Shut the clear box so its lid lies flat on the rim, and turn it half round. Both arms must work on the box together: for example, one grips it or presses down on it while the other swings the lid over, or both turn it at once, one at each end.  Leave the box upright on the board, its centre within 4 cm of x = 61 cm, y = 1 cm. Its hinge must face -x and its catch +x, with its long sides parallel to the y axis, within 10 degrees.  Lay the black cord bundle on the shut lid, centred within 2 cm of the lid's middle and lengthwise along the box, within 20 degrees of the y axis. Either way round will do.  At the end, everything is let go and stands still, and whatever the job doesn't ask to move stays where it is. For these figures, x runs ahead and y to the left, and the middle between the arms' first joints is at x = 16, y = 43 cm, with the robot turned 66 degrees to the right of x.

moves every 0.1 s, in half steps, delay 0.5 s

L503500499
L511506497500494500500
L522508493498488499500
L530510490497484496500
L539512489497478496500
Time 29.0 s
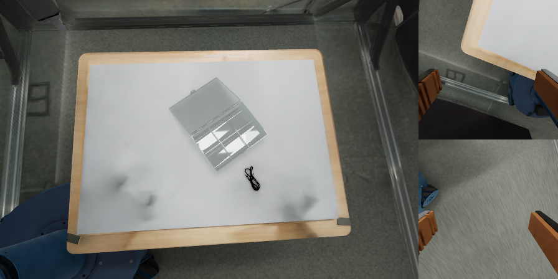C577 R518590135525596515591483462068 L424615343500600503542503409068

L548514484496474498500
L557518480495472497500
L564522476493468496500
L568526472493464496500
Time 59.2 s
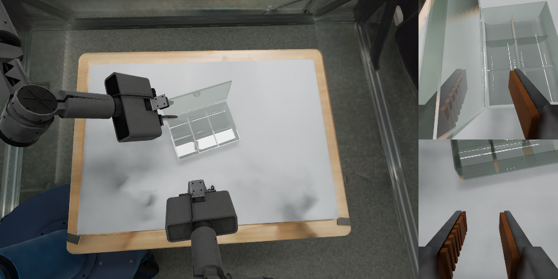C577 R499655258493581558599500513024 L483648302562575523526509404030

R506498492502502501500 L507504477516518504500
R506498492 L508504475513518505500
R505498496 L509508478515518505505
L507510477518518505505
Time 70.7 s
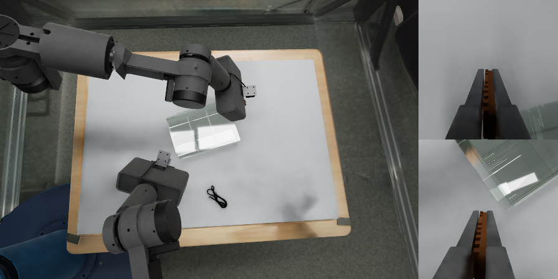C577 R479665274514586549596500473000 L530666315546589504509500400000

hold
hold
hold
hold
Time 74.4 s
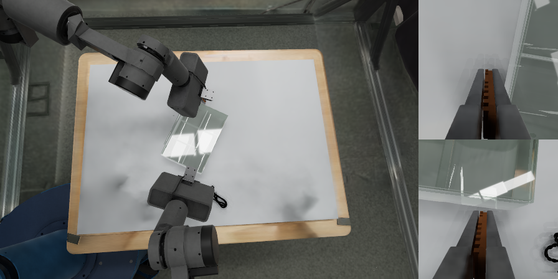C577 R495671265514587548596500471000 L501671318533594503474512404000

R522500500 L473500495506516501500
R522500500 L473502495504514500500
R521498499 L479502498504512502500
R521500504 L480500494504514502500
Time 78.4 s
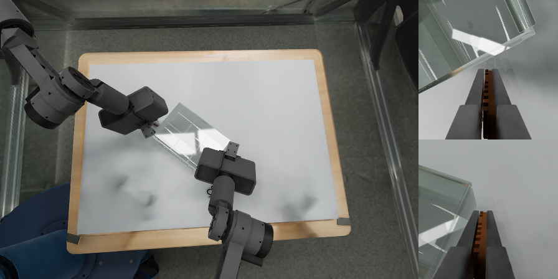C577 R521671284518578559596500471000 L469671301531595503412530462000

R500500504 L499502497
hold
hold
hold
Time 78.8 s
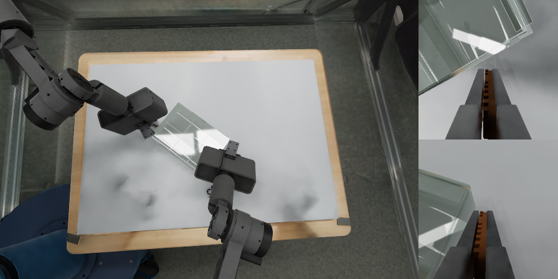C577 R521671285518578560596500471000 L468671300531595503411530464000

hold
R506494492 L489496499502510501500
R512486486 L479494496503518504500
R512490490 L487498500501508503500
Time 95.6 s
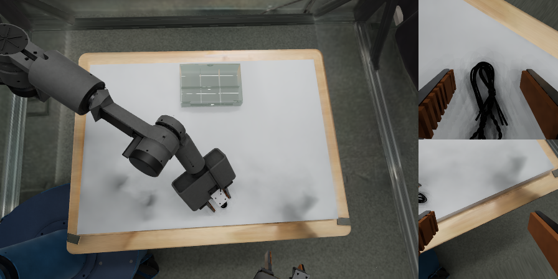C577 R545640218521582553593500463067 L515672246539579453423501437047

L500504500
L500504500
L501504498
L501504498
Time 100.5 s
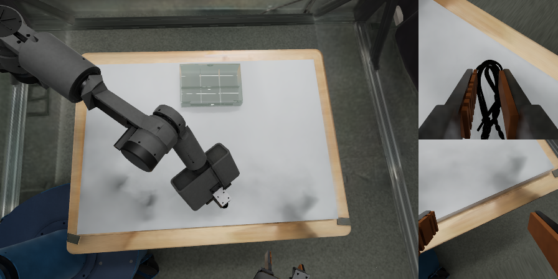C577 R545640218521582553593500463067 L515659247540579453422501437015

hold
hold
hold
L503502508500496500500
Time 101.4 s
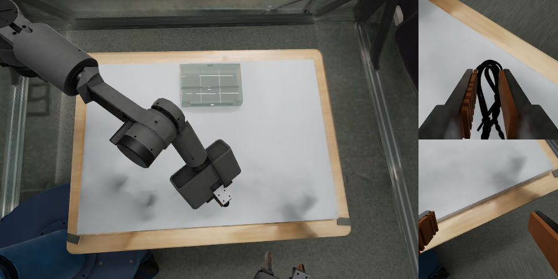C577 R545640218521582553593500463067 L515656248540579453423500436015

L507506649504456502500
L501502656502454501500
L494498656501452498500
L487494648502454496500
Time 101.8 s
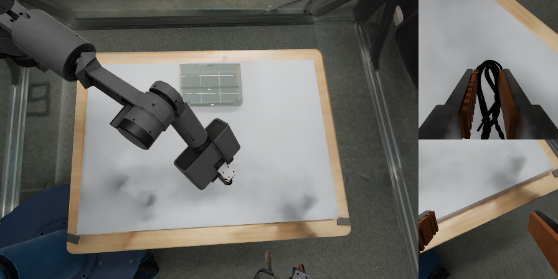C577 R545640218521582553593500463067 L518657264545581462436499423015

L485492636503458495500
L480490618501464494500
L480488596500470496500
L484490571502478496500
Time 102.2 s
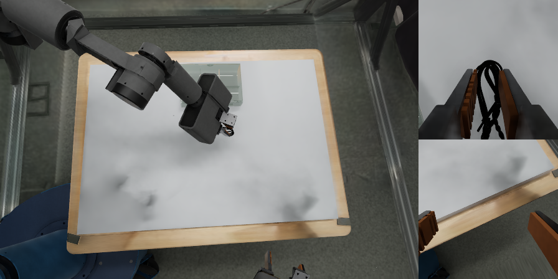C577 R545640218521582553593500463067 L518658301555582483472500404015

L491494540501488498500
L496498516
hold
hold
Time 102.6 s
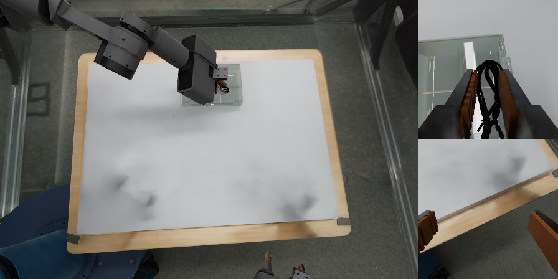C577 R545640218521582553593500463067 L514656327561579501501500400015

hold
hold
L501506498
L499512497
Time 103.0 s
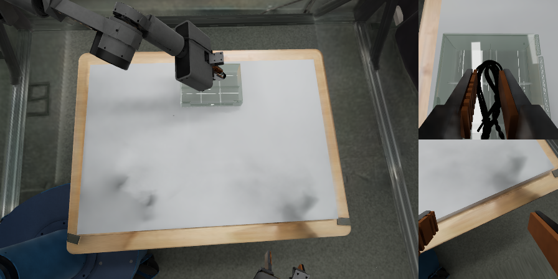C577 R545640218521582553593500463067 L513655332561579504506501400015

L498512499
L498510499
L498508499
L498508499
L500508500
L501508498
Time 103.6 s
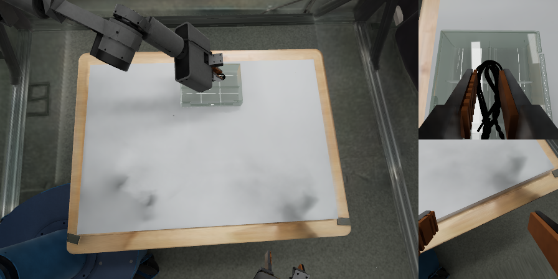C577 R545640218521582553593500463067 L513656331561579504505501400015

L501508498
L500506500
L498506499
L498504499
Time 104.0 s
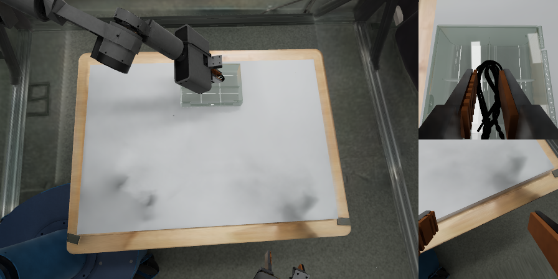C577 R545640218521582553593500463067 L513658331561579504505501400015

L500504500
L500506500
L500506500
L500504500
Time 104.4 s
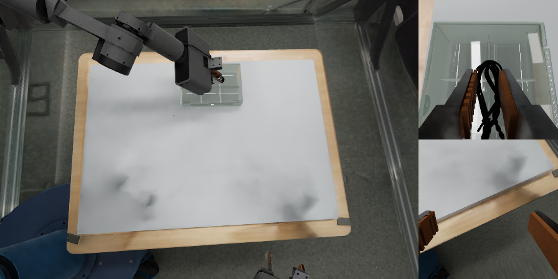C577 R545640218521582553593500463067 L513660331561579504506501400015

L500504500
L498504499
L499502497
L500504500
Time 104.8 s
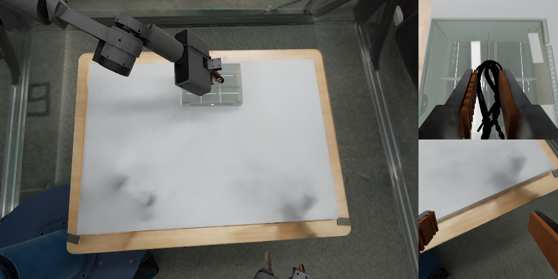C577 R545640218521582553593500463067 L512661331561579504505501400015

L500506500
L500504500
L500502500500500500527
L500500500500500500527
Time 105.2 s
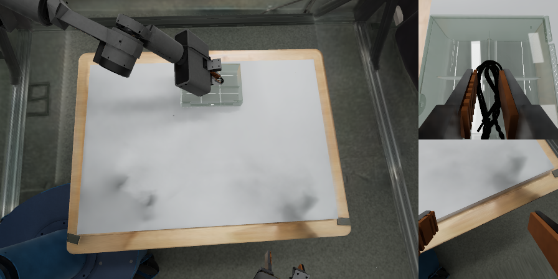C577 R545640218521582553593500463067 L512661331561579504506501400015

L500500500500500500506
hold
hold
hold
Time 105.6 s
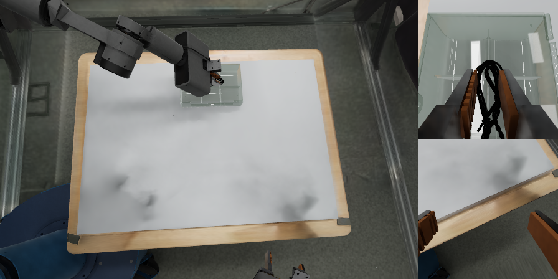C577 R545640218521582553593500463067 L512662331561579504506501400036

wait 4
L500488500
L500476500
L500480500
L497480501500500500511
L494474499500500500511
L493474501
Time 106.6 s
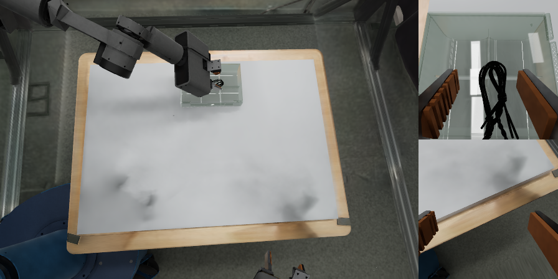C577 R545640218521582553593500463067 L512662331561579504506501400042

L493474501
L493474501
L494474499
L496478500
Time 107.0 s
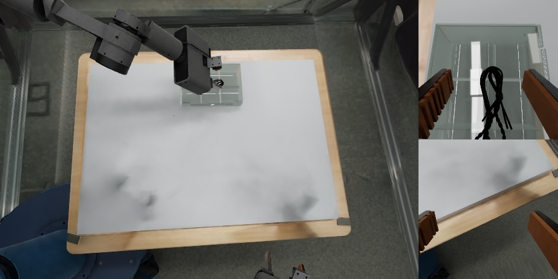C577 R545640218521582553593500463067 L512657331561579504505501400052

L493478501500500500516
L491476500500500500516
L491474500
L491474500
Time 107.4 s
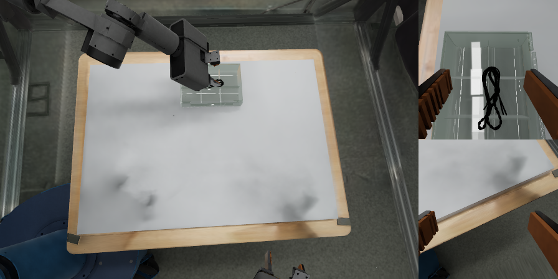C577 R545640218521582553593500463067 L511652331561579504505501400053

L490474502
L490474502
L494484499
L496490500
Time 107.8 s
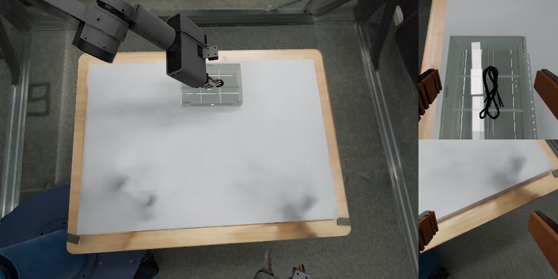C577 R545640218521582553593500463067 L509646331561579504505501400068

L497490501
L500494500
hold
hold
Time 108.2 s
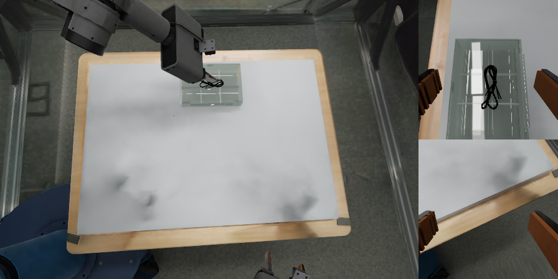C577 R545640218521582553593500463067 L507641331561579504505501400068

hold
hold
hold
hold
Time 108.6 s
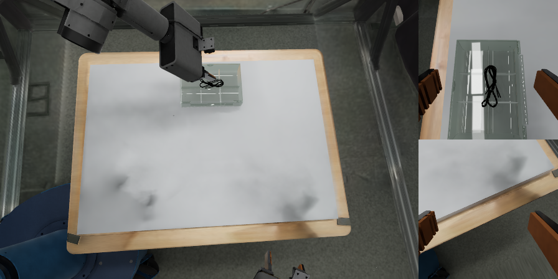C577 R545640218521582553593500463067 L507640331561579504505501400068

hold
hold
hold
hold
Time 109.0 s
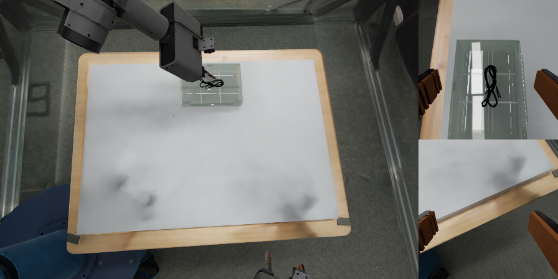C577 R545640218521582553593500463067 L507640331561579504505501400068

hold
hold
hold
hold
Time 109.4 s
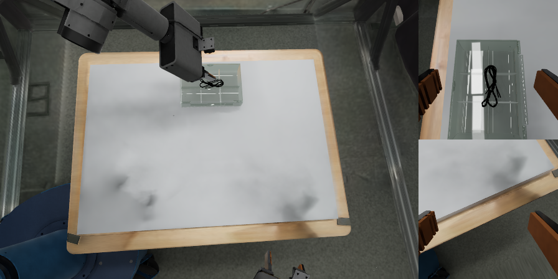C577 R545640218521582553593500463067 L507640331561579504505501400068

done
